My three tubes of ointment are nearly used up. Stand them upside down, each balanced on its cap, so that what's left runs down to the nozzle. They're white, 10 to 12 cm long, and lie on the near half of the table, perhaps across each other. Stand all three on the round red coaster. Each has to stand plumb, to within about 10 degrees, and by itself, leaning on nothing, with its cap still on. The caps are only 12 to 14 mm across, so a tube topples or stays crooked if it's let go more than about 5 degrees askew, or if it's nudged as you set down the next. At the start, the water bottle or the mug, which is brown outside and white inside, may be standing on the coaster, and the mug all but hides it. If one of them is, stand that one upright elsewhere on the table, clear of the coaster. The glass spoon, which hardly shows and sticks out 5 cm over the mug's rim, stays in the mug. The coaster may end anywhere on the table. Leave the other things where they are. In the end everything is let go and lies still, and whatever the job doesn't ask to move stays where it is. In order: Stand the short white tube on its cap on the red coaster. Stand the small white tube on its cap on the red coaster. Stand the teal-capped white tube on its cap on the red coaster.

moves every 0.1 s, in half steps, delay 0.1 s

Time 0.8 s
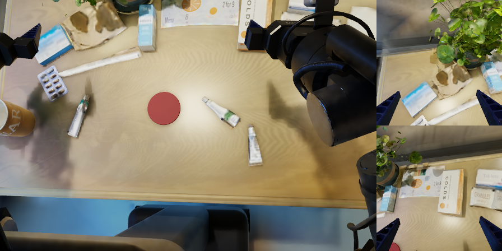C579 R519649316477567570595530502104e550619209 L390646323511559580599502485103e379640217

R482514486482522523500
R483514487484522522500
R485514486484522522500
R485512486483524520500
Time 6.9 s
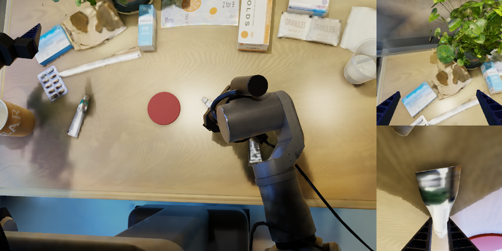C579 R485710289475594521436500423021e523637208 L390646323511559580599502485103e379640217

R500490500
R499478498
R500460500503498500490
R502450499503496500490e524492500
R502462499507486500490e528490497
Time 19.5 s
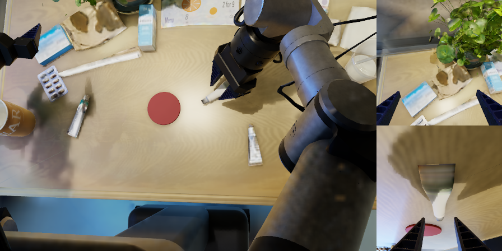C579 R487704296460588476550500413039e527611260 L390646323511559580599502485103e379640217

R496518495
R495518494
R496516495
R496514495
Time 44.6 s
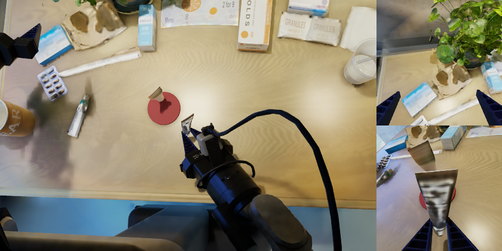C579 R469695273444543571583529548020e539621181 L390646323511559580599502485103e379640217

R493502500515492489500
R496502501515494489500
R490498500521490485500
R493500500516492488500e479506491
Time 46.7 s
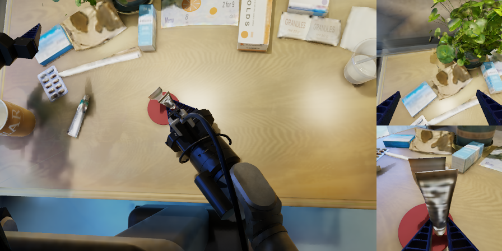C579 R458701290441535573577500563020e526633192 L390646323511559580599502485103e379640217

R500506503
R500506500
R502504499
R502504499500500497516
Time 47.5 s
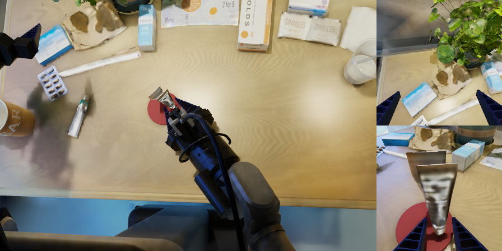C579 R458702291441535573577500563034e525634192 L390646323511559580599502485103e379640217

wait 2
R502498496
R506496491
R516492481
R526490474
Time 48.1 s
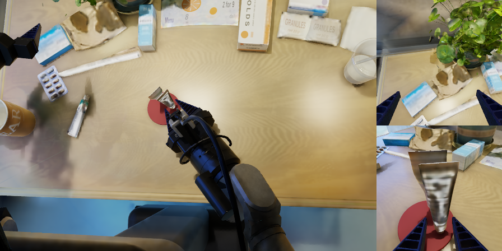C579 R460702289441535573577500563034e526632190 L390646323511559580599502485103e379640217

R533482464
R533476461
R523484474
R525476470
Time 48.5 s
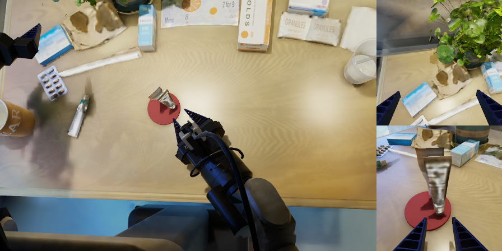C579 R465699282441535573578500563034e529628183 L390646323511559580599502485103e379640217

R535462460
R533470461
R521478475
R509488489
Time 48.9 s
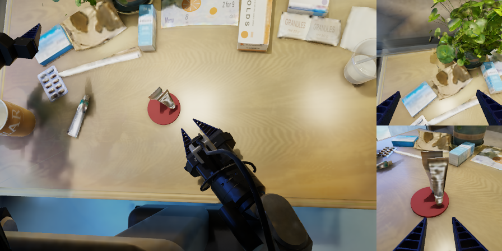C579 R471693275441535573578500563034e533623177 L390646323511559580599502485103e379640217

R503496498
hold
hold
hold
R512486486500500500533 L500482497499496496500
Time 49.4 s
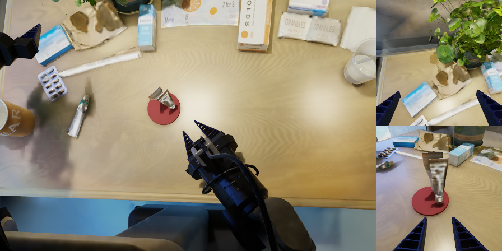C579 R472692274441535573578500563034e534621175 L390646323511559580599502485103e379640217

R523474474500500500533 L501464492497492490500
R523474471500500500540 L503440490497490485500e469488542
R520476476500500500539 L503430488497488482500e457482556
R518478477500500500527 L500428490499488486500
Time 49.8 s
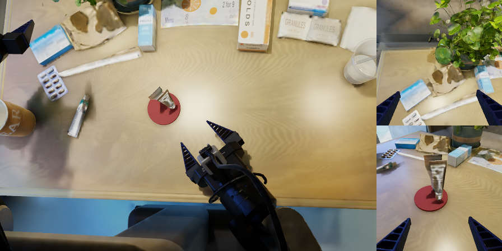C579 R475688270441535573578500563085e536617171 L391638321511561578599492492103e377639223

R511488487500500500510 L502432486496484481500
R502496496 L504434485494480475500e432458562
L505454486494478472500e391448537
L497480482491480477500
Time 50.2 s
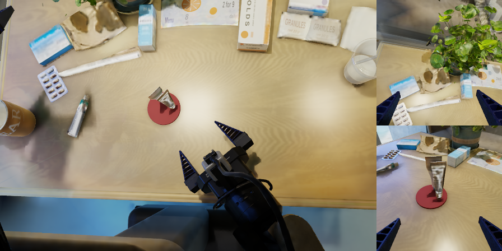C579 R477686268441535573578500563102e536614169 L391625318511562577596474506103e369634234

L503502483488480477500
L502514486490478475500e474490492
L503522483490480475500
L501524482488478477500
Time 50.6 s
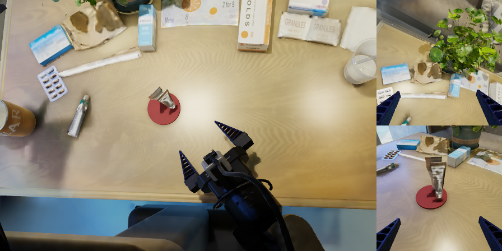C579 R477686268441535573578500563102e536614169 L391626314511567574586457526103e358629235

L503522483488476474500e489500485
L504524482490478475500
L503524483488478477500
L503522483487476475500e493500488
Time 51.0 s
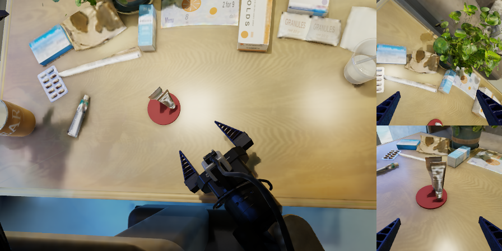C579 R477686268441535573578500563102e536614169 L392630311512570570573446542103e358630232

L503522483488474477500e489500485
L503524483489476478500
L503524483489476478500
L501524484488474477500e495502484
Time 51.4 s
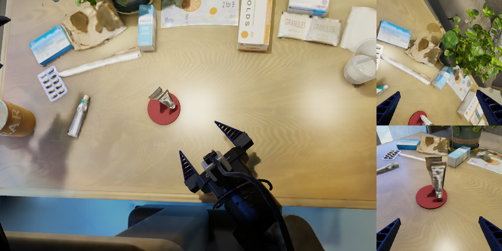C579 R477686268441535573578500563102e536614169 L393635307512574566552439559103e358631229

L501522484488474477500e491498484
L503524483487474479500
L504524482487474479500
L505522484489474478500e494502482
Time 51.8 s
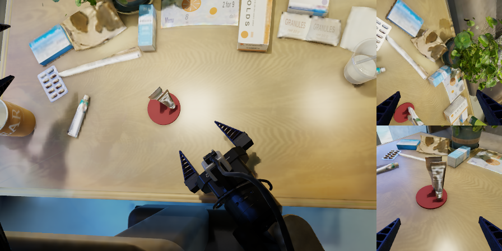C579 R477686268441535573578500563102e536614169 L393640304512578562528438573103e359632226

L503522483489474478500e489498481
L503524480487474479500
L504524482487472479500
L504522485489472481500e497500485
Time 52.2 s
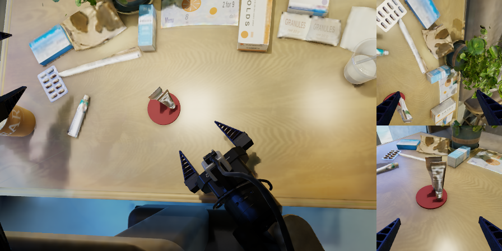C579 R477686268441535573578500563102e536614169 L394644301512581558502442581103e359633222

L503522483489472481500e485494486
L501524482487474482500
L504526482487472482500
L504530485487470482500e500502480
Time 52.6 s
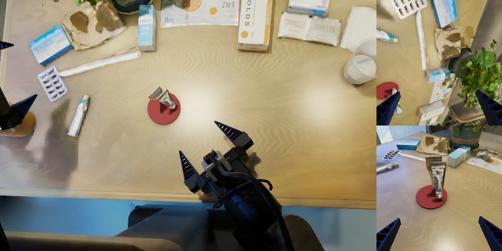C579 R477686268441535573578500563102e536614169 L394649298512584553477450584103e360634219

L505538484487472482500e488498474
L501542482487472482500
L501550482487470482488
L504554485485470483488e505502466
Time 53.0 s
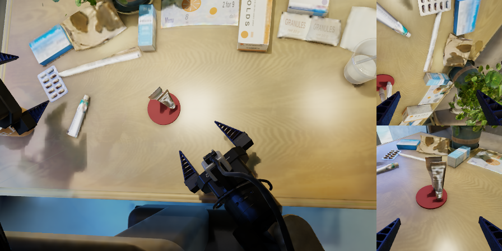C579 R477686268441535573578500563102e536614169 L395656295512587548452463579101e361635213

L504562485485470483482e500498466
L501568484487472485487
L503574480485470486482
L503574483485470486487
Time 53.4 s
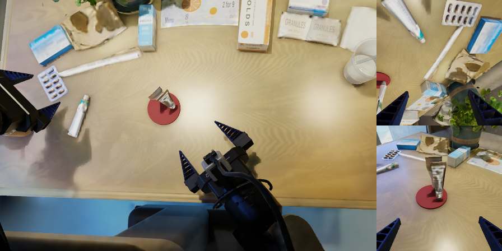C579 R477686268441535573578500563102e536614169 L395671292512590542429478567075e364636206

L505546489491482491493e497496485
L502548489491482491487e492496486
L502558489489478491488
L502548486490482493494
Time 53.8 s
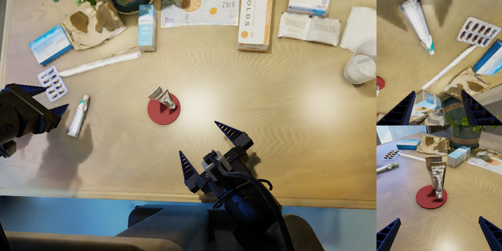C579 R477686268441535573578500563102e536614169 L395680290513591538419487558061e366637202

L504536492492484493488
L501538492492484493488e496498495
L501536492494486495493e488496497
L499530491495490496500
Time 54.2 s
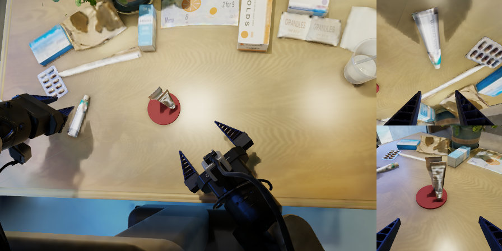C579 R477686268441535573578500563102e536614169 L396689288513593535412495547046e369637200

L501524494495492496500
L500514497496494498500
L500510500499494498494e487496502
L502510499499494498494e482494503
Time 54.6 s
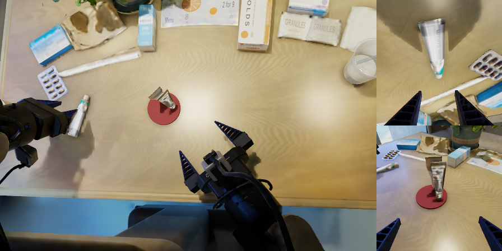C579 R477686268441535573578500563102e536614169 L396693287513593533410498542045e369637199

L502512496
L502512499497496500500
L499512498496494498500
L503512498
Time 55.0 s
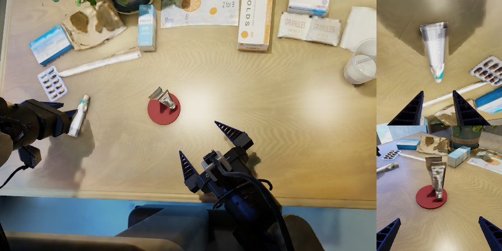C579 R477686268441535573578500563102e536614169 L396695287512594532408499539041e367636200

L502506499e488496501
Le487496502
hold
hold
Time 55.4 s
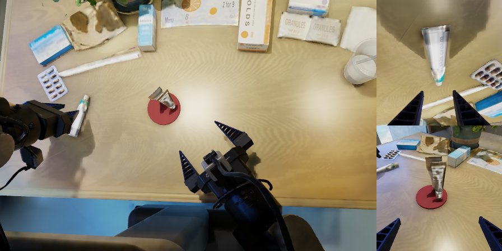C579 R477686268441535573578500563102e536614169 L396696287513594531408500538041e366636200

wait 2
L502510503
L502520506
L503532510
L504536512
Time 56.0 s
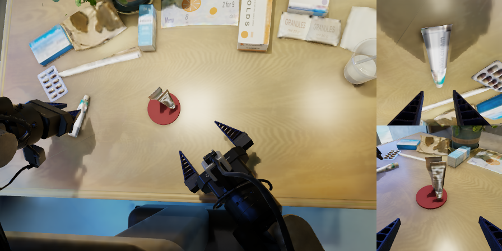C579 R477686268441535573578500563102e536614169 L396699288513594532408500539041e367636201

L504534509
L502520503
L502516503e490498510
L502518506e488498511
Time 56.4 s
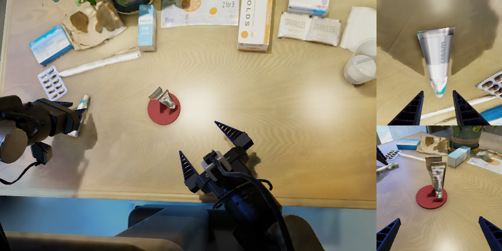C579 R477686268441535573578500563102e536614169 L397704290513594532408500538041e368637202

L501518504
L501514504
L501512504
L502510503
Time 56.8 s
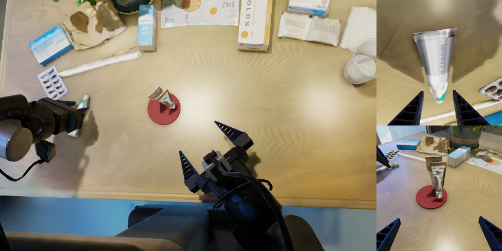C579 R477686268441535573578500563102e536614169 L398707291513594531408500538041e367637204

L501510502
L500510503
L500508503e490496507
L501504502500500500495e489496505
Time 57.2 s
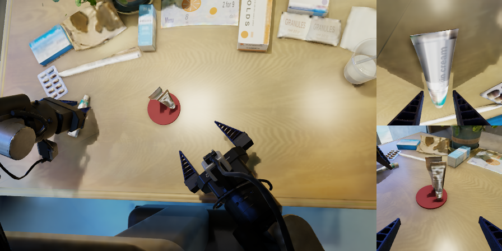C579 R477686268441535573578500563102e536614169 L398709292513594532408500538041e367637205

L500502500500502500495
L499502498500500500491
L497500500500500500491
L499500498500500500491
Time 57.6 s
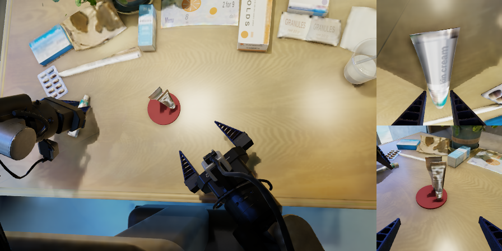C579 R477686268441535573578500563102e536614169 L398709292513594532408500539032e366637205

L499500498500500500491
L499500498500500500491
L498500501500500500491
L498500501500500500495
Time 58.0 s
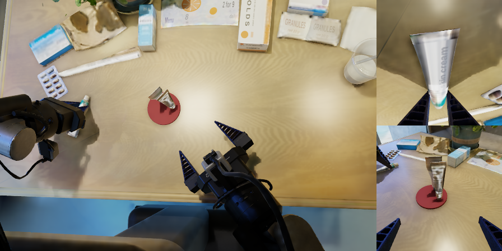C579 R477686268441535573578500563102e536614169 L398709291513594531408500539023e366637205

L500500500500500500495
L500500500500500500495
L500500500500500500506
hold
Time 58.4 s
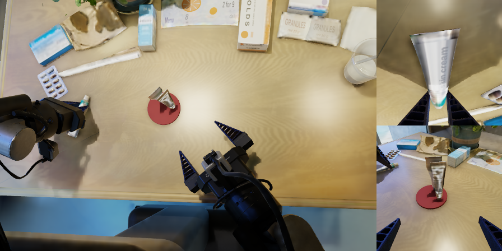C579 R477686268441535573578500563102e536614169 L398709291513594531408500539023e366637205

hold
L500490500
L500478500
L501460502503502500500
L503448500503504500500
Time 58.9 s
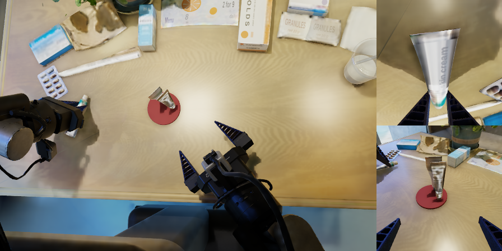C579 R477686268441535573578500563102e536614169 L398706291513594532408500539023e365636205

L510458497509514499500
L515470497513522498500
L518486487514528499500
L523490491519532499500
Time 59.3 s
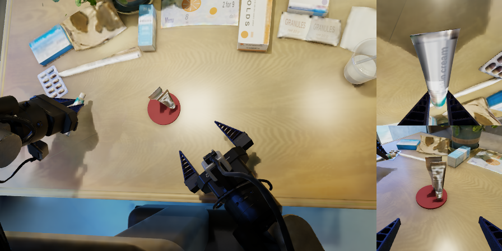C579 R477686268441535573578500563102e536614169 L400699291518591536414497550023e361634202

L522494486519530499500
L522494486519530499500e485484469
L524494485520530500500e486484471
L521494487521528502500
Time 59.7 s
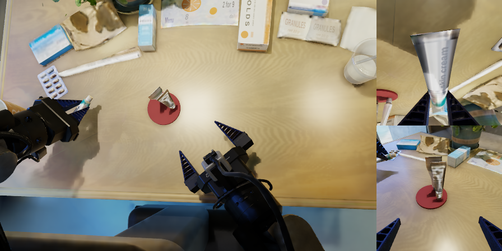C579 R477686268441535573578500563102e536614169 L405696289529584546429486569023e355630196

L522494486521530502500
L523494488524528502500
L522496486524526502500
L523498484522526504500
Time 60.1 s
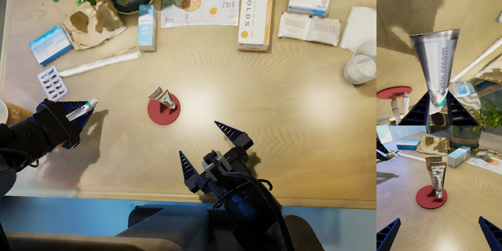C579 R477686268441535573578500563102e536614169 L409695288537577553444473578023e351626193

L522498486524526505500
L522496486526526506500
L521496485526524506500
L521498485525524507500
